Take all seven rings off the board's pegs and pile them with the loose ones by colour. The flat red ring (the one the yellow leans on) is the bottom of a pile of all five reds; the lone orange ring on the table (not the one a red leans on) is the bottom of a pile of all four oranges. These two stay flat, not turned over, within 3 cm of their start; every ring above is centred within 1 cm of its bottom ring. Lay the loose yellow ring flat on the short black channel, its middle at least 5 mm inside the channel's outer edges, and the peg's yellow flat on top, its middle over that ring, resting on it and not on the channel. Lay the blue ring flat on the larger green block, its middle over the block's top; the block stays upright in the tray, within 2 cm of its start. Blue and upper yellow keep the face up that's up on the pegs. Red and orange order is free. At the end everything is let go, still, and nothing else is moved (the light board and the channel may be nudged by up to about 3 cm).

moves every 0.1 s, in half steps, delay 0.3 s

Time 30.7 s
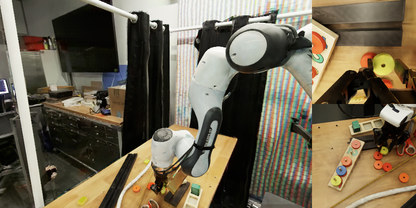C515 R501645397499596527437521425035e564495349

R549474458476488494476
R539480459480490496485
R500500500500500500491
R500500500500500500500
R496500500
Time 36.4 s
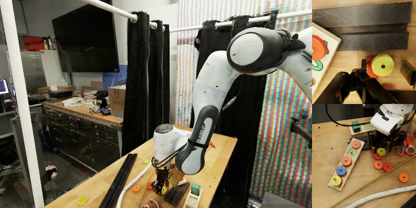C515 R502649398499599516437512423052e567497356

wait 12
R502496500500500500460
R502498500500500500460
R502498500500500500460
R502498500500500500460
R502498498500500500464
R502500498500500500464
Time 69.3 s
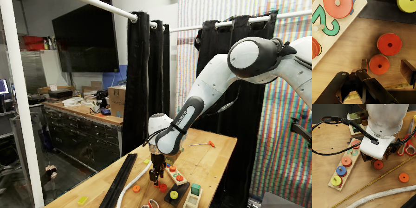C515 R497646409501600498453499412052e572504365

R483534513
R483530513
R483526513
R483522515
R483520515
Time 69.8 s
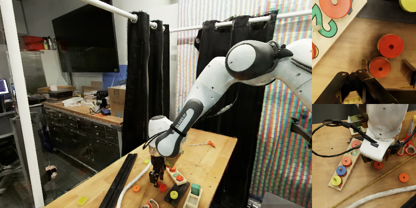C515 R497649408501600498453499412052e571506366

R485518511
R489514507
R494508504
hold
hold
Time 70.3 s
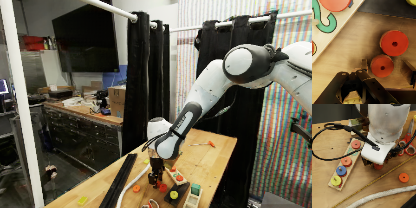C515 R495651410501600500454500411052e570508367

R502496500
R502496498
R504496498
R504496498
R504496498
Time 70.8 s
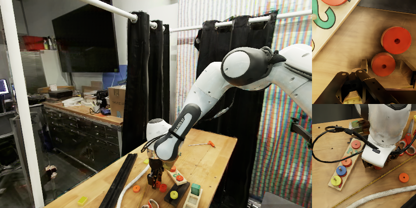C515 R494652410501600500454500411052e569509367

R504496498
R504496498
R504496498
R504496498
R504496498
R504496498
R504496498
R504496496
R504498496
R502498496
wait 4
R500502500500500500460
R500502500500500500460
R500500500500500500460
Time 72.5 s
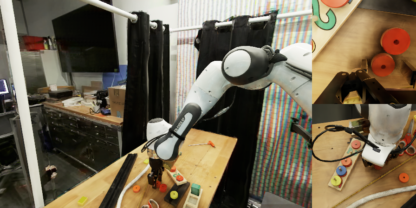C515 R495651410501600500454501411052e570508367

R500500500500500500460
R500502500500500500464
R500502500500500500464
R500500500500500500464
hold
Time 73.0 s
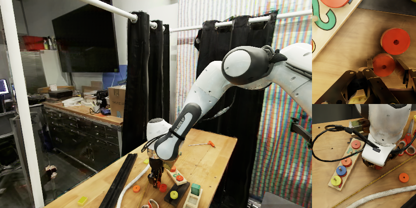C515 R495651410501600500454501411036e570508367

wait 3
R500482500
R500464500
R478432494500508500490
R459406485498516500490
R434416473496522500490
R418436465496524500490
R412464467496524500490
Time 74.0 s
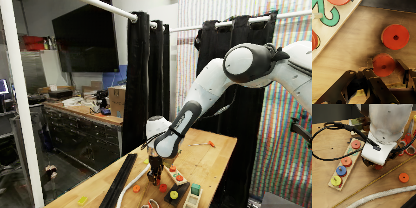C515 R493645411500600501451501413035e569506365

R430486474496518500490
R439500483496516500490
R446508492496514500490
R448514496496512500490
R450516496496510500490
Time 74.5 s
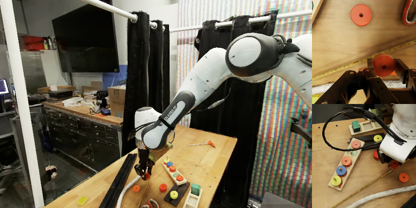C515 R482635405500600502442502419035e567502360

R454516496496510500490
R460516497496508500490
R464514499496506500490
R466514499496506500490
R466514499496506500490
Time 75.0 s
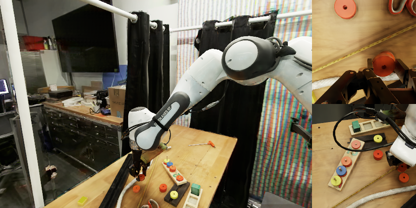C515 R475635403500600502437501422035e563504359

R466514497496504500490
R470514498
R476514500
R482514503
R484514503
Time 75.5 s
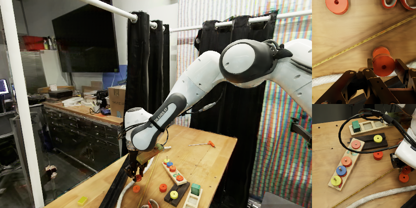C515 R472635403500600502435501424035e561506359

R486512501
R486512501
R486512501
R490508501
R494506502
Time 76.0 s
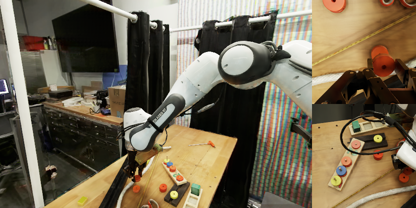C515 R470636403500600501434501424035e560507359

hold
hold
R502496500
R502496500
R502498498
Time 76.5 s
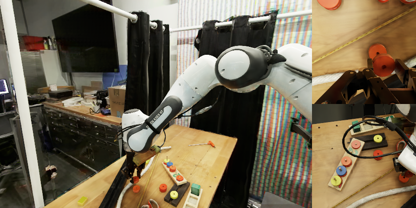C515 R469637403500600500434500425035e559509359

R504498498
R504498498
R504498498
R504498498
R504498498
R504498498
R504498498
R504498498
R504498498
R504498498
R502498498
R502496498
R502496500
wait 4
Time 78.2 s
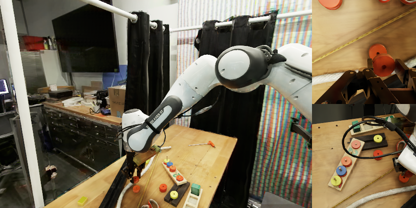C515 R469637403501600500435500424035e559509359

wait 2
R500516500
R502532500
R500530500
R496538502
R490542501
R486544503
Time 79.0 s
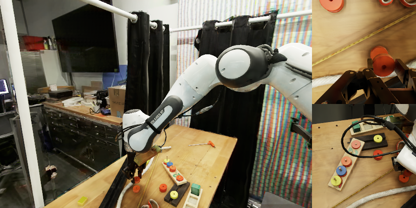C515 R470638402501600499434501424035e559509359

R486542503
R484540505
R481536507
R481534507
R479532508
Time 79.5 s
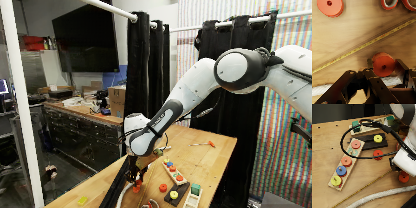C515 R472643402502600498434500425035e559511360

R479530508
R477526508
R477522510
R477520510
R477518510
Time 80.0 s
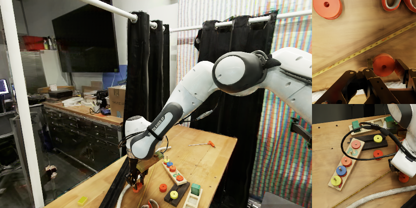C515 R472646401502600498434500425035e558512360

R477518510
R477518510
R481516511
R487512509
R493508508
R498502506
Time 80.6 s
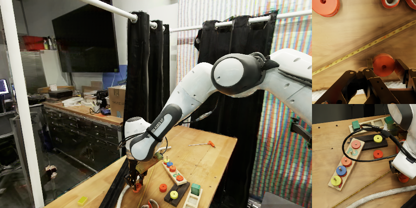C515 R470647402501600499434499425035e557514360

hold
hold
R502498498
R502498496
R502498496
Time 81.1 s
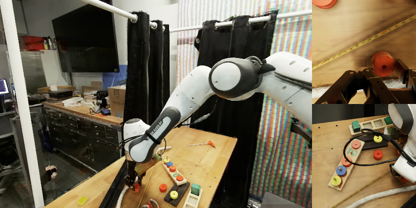C515 R469649403500600500435500424035e556516361

R502498496
R502498496
R504498496
R504498498
R504498498
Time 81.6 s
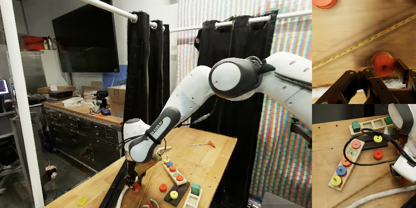C515 R469649403500600500435500424035e556516361

R504498498
R504498498
R504498498
R504498498
R504498498
R504498498500500500517
R502498498500500500517
R502496498500500500517
R502496498500500500511
R502496500
R502496500
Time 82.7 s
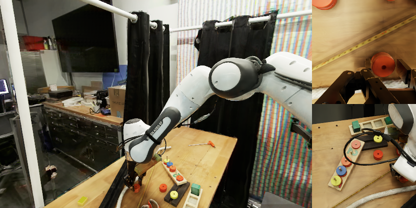C515 R469649403500600500435500424044e556516361

hold
hold
hold
hold
hold
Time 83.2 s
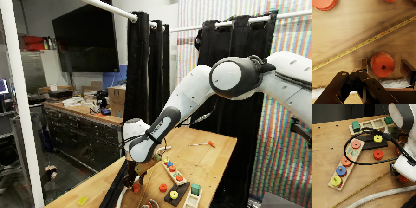C515 R469648402500600500435500424052e557515361

hold
R498482500
R498464500
R512428503498506500500
R530400502496512500500
R558406503492518499500
R580422500490520499500
R589446497488522499500
R595468495488524499500
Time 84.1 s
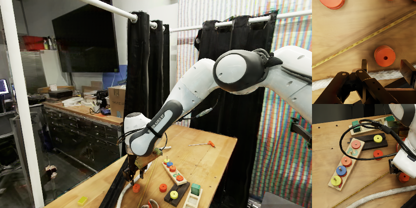C515 R472638406500600501431501427052e560509359

R593482495488526499500
R587488495488526501500
R584490499488526503500
R582492503490528505500
R578492504492526505500
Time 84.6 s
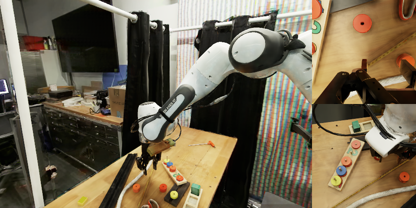C515 R490631409502600497421500438052e570498359

R580492506492526505500
R578490506492526505500
R572490508494524506500
R548490504496516506500
R538490503498512506500
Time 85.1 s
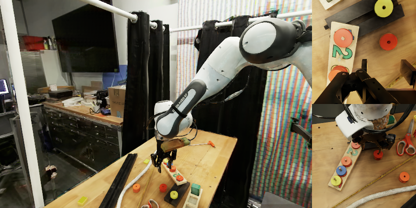C515 R508631411501600491412497452052e578492358

R528492502498508506500
R526492504498508506500
R522492506498506506500
R517492507498504506500
R509494507
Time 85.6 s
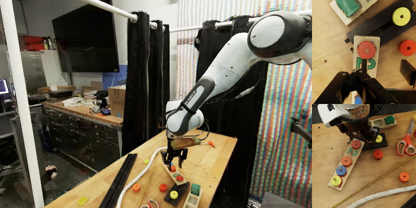C515 R518631412500599489408496461052e583489358

R506494506
R504494506498500506500
R506494506
R506494506
R502494506500500506500
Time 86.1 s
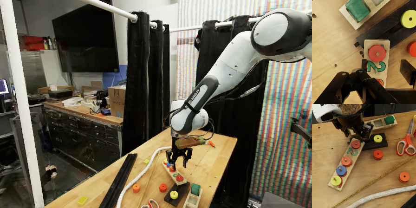C515 R524631413500599488407496464052e585488357

R496492506
R490492505
R488492503
R488494505
R488494505
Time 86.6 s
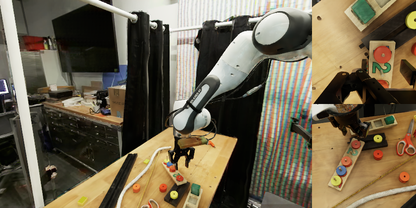C515 R526631413500599488406496465052e586487357

R490496503
R492496503
R494498502
R496500502
hold
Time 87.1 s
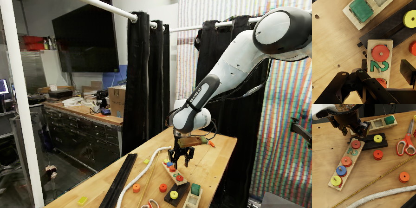C515 R525630414498599488407493465052e586487357

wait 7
R498516500
R498532496
R497548492
R497556490
R497556492
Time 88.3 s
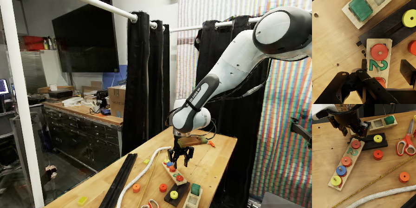C515 R525630414497599488407493464052e586488357

R498544494
R498536498
R498530500
R498528500
R498530500
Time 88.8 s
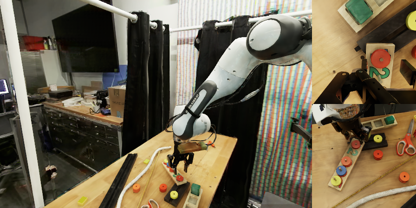C515 R524637412497599487407493464052e584491360

R498526502
R498526502
R498528502
R498524502
R498520504
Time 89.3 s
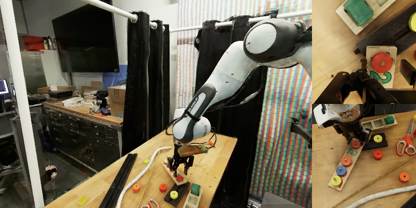C515 R524641412497599487407492465052e583492361

R498514504
R498512504
R498510504
R498512504
R498510504
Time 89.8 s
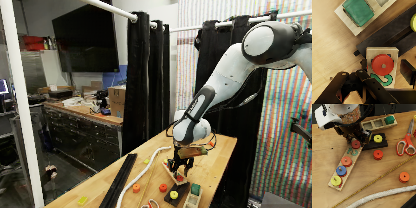C515 R524642411496599487407492465052e582493362

R498508502
R498504502
R500502500
hold
hold
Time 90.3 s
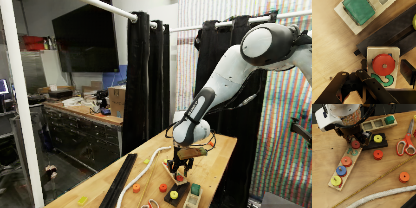C515 R524644412497599488407493464052e582494363

hold
R500498498500500500460
R500498498500500500460
R500498498500500500460
R500498498500500500460
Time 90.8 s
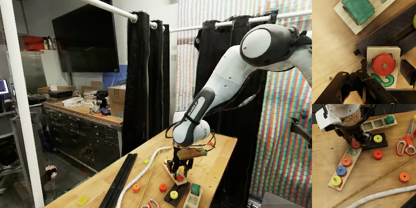C515 R524644412497599488407493465051e582495363

R500498498500500500464
R500498498500500500464
R500498498500500500464
hold
hold
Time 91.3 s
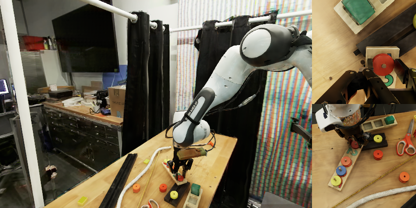C515 R524644412497599488407493465035e582494363

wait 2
R500492498
R500484498
R502478498
R502472500
R504460500
R508452499
R510446497
R512446495
R513458491
